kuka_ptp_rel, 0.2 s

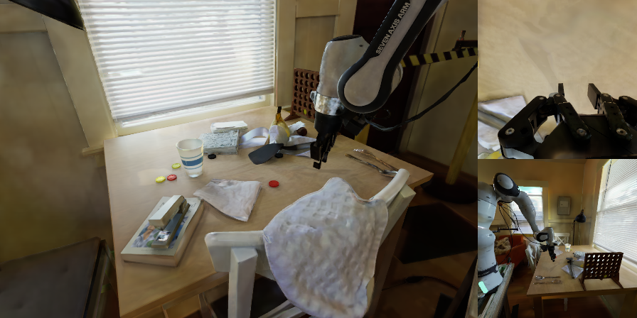R joints 37 18 -23 -143 10 164 2, 484 92 54, 10 -4 -99, -8 100 -5, 41. Camera 167 734 441, 64 -61 -47, -71 -70 -6

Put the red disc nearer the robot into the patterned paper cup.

PTP_REL {A1 -0.49, A2 1.88, A3 2.06, A4 4.57, A5 0.45, A6 -3.62, A7 -1.93}
GRIP(43.7)
